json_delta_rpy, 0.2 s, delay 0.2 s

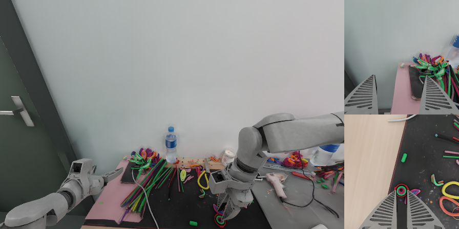R 333 -163 56, -2 12 -99, 98 18 0, 23. L 500 320 96, 88 -8 -47, -9 -100 0, 119. Base. Camera 42 27 615, 89 0 -46, 0 -100 0

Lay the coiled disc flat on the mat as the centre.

{"right": {"position": {"x": -0.2, "y": 1.1, "z": -10.7}, "grip": 0.20}}
